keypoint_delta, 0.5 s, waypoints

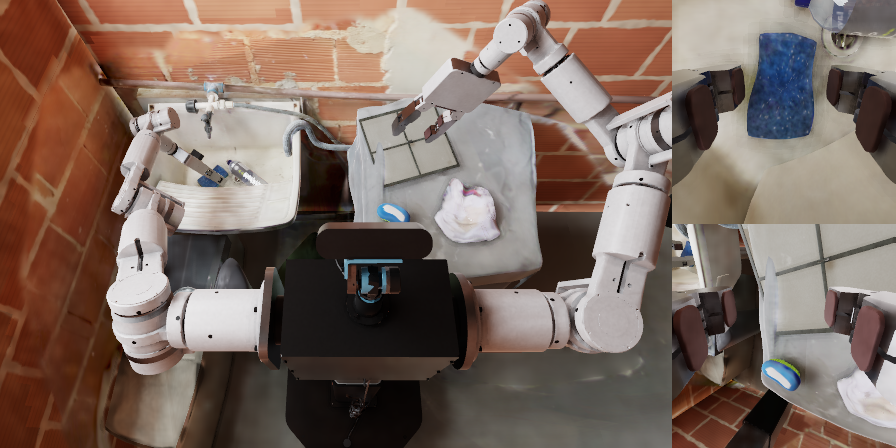R 217 958 810, -41 91 9, 91 40 6, 101. L -512 1367 946, 20 94 27, 79 1 -62, 96. Camera 1152, -1 88 47, 100 1 0

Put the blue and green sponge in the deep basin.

R500500500 L502507503496501504503500498
